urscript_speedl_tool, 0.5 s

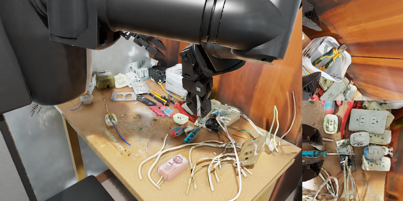R 170 501 709, 17 97 16, 71 0 -71, 27. L 72 426 1072, 82 57 -8, -10 0 -99, 88. Camera 595, 0 53 85, 100 0 0

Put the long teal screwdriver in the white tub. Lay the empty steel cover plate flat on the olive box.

speedl(in_tool([-0.005, 0.004, 0.001, 0.00, -0.02, 0.00]), a=5) # right
rq_move(183) # right
speedl(in_tool([-0.007, 0.006, 0.000, 0.00, 0.00, 0.00]), a=5) # left
rq_move(14) # left
